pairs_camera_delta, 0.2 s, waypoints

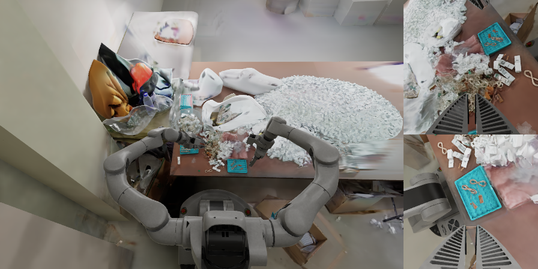R 313 182 1317, -21 69 70, 45 -56 69, 18. L 16 66 1372, 63 22 75, -25 97 -7, 13. Camera 1296, -3 -57 -82

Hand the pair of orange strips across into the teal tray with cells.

R: position x=-23 y=-8 z=-8 rotation rx=-3.7 ry=+2.7 rz=+8.5 grip=-1 | L: position x=+19 y=+16 z=-11 rotation rx=-4.8 ry=+6.6 rz=-6.2 grip=+1
